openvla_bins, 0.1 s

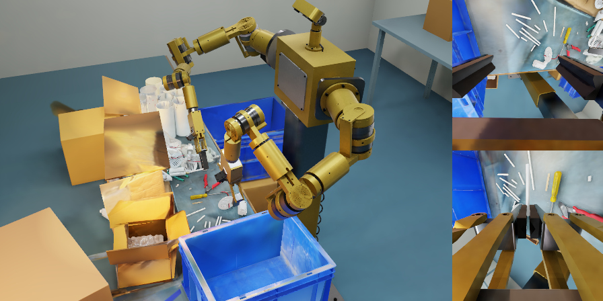R -86 64 2006, 21 97 -7, -26 12 96, 4. L 13 149 1699, -2 56 83, -38 -77 51, 91. Camera 1330, 0 -83 -56

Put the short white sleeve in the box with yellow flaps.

128 128 128 128 128 128 0 123 125 138 131 127 129 254
